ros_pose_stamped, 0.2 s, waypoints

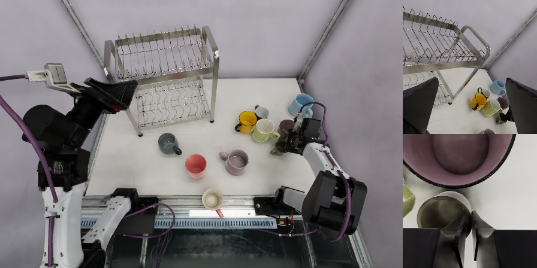R 254 -387 51, 54 -15 -83, -24 -97 1, 8. L 238 224 484, 91 -37 18, -40 -76 51, 91. Camera -125 2 848, 50 2 -87, 0 -100 -2
right_pose: {position: {x: 0.2542, y: -0.3867, z: 0.0513}, orientation: {x: 0.950, y: -0.115, z: 0.288, w: 0.042}}
right_gripper: {position: 0.0081}
left_pose: {position: {x: 0.2384, y: 0.2238, z: 0.4835}, orientation: {x: 0.639, y: 0.052, z: 0.687, w: 0.342}}
left_gripper: {position: 0.0908}

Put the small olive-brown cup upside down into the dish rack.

right_pose: {position: {x: 0.2542, y: -0.3867, z: 0.0663}, orientation: {x: 0.952, y: -0.116, z: 0.280, w: 0.045}}
right_gripper: {position: 0.0000}
left_pose: {position: {x: 0.2384, y: 0.2138, z: 0.4735}, orientation: {x: 0.664, y: 0.066, z: 0.647, w: 0.368}}
